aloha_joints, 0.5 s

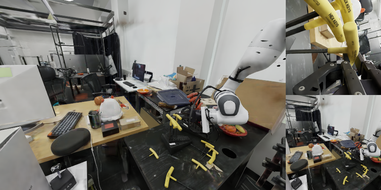R joints -34 52 15 -119 132 120 -71, 640 -46 189, 89 37 -25, 36 -25 90, 17. Camera 329 530 569, 71 -61 -36, -65 -76 1
[-0.588, 0.905, 0.254, -2.082, 2.307, 2.089, -1.248, 0.19]

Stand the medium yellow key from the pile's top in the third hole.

[-0.573, 0.921, 0.243, -2.069, 2.325, 2.088, -1.251, 0.00]
